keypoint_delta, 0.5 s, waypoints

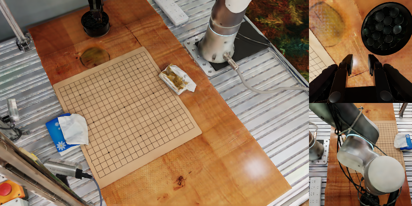R -219 859 860, 1 100 0, -7 0 100, 27. Camera 991, 2 89 46, 100 -2 0

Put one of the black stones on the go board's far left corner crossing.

R482533563500501495500501504
